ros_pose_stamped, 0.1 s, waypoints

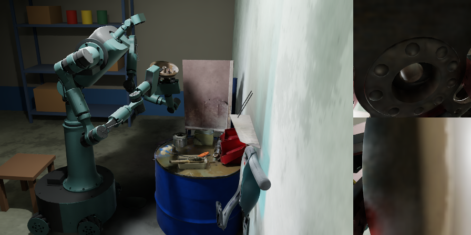R 308 7 535, 31 93 20, 20 -27 94, 34. L 320 44 534, -11 -37 92, -99 3 -10, 56. Camera 580 -1714 910, -10 93 -34, 99 10 0
right_pose: {position: {x: 0.3084, y: 0.0066, z: 0.5349}, orientation: {x: 0.187, y: 0.604, z: 0.774, w: 0.017}}
right_gripper: {position: 0.0344}
left_pose: {position: {x: 0.3195, y: 0.0443, z: 0.5341}, orientation: {x: 0.097, y: -0.172, z: 0.690, w: 0.696}}
left_gripper: {position: 0.0560}

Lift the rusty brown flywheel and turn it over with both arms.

right_pose: {position: {x: 0.3050, y: 0.0069, z: 0.5424}, orientation: {x: 0.156, y: 0.607, z: 0.779, w: 0.031}}
right_gripper: {position: 0.0000}
left_pose: {position: {x: 0.3151, y: 0.0461, z: 0.5407}, orientation: {x: 0.070, y: -0.192, z: 0.699, w: 0.685}}
left_gripper: {position: 0.0152}
